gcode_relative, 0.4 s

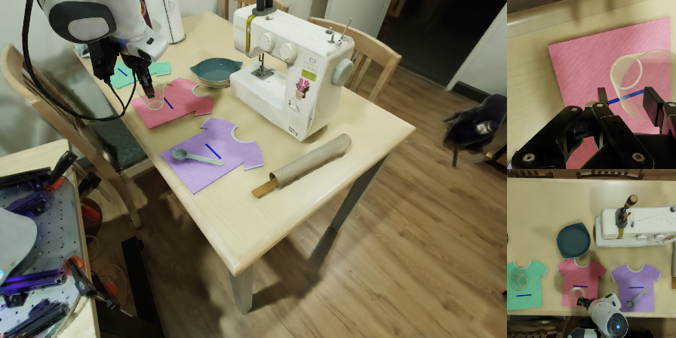R 412 317 104, 2 30 -95, 10 95 30, 40. Camera 351 -428 552, 32 53 -78, 86 -50 1

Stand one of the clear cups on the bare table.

G91 G1 X0.4 Y0.0 Z-1.3 A0.0 B0.0 C0.0 S40.2
